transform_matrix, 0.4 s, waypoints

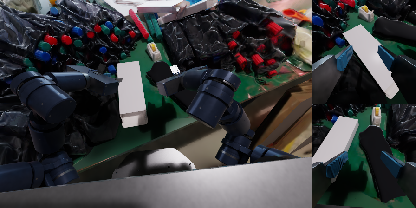R 495 -97 157, 61 23 -76, 35 -94 0, 67. L 534 131 157, 60 -38 -71, -54 -84 0, 51. Base. Head -6 63. Camera 154 -7 619, 45 -5 -89, -10 -99 0
right matrix: 0.716 0.346 0.606 0.495 0.262 -0.938 0.227 -0.097 0.647 -0.004 -0.763 0.157; gripper: 0.067
left matrix: 0.593 -0.543 0.595 0.534 -0.383 -0.840 -0.385 0.131 0.709 0.000 -0.705 0.157; gripper: 0.051
base: 0.000 0.000 0.000
head: -0.099 1.098

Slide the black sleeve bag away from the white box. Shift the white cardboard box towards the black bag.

right matrix: 0.717 0.345 0.605 0.502 0.262 -0.939 0.224 -0.095 0.646 -0.003 -0.764 0.153; gripper: 0.052
left matrix: 0.600 -0.533 0.596 0.541 -0.371 -0.846 -0.384 0.131 0.709 0.009 -0.705 0.151; gripper: 0.033
base: 0.000 0.000 0.001
head: -0.099 1.095
